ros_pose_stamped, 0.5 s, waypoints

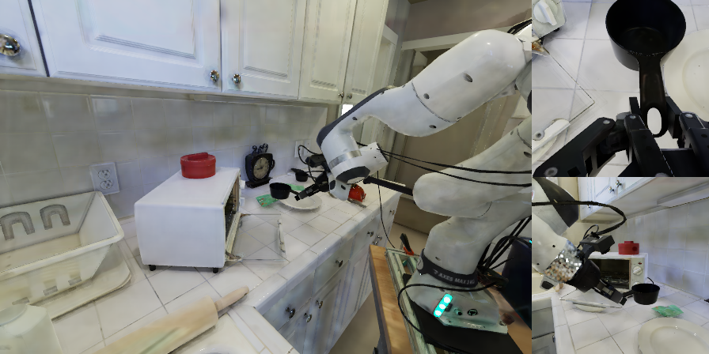R 443 -160 109, 70 -29 -65, -39 -92 -1, 27. Camera 333 632 447, 29 -90 -32, -94 -32 5
pose: {position: {x: 0.4433, y: -0.1599, z: 0.1090}, orientation: {x: 0.891, y: -0.181, z: 0.408, w: 0.080}}
gripper: {position: 0.0268}

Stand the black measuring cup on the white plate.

pose: {position: {x: 0.4143, y: -0.2342, z: 0.0931}, orientation: {x: 0.834, y: -0.370, z: 0.373, w: 0.167}}
gripper: {position: 0.0003}
